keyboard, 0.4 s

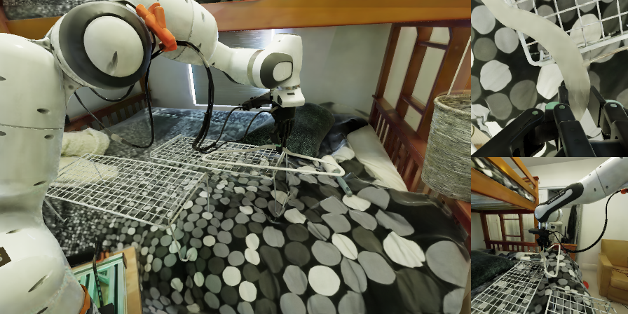R 138 367 710, -1 100 3, 62 -2 78, 23. Camera 626, -3 49 87, 100 5 0

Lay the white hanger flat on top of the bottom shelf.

> a69 f5 w76 e1 x23
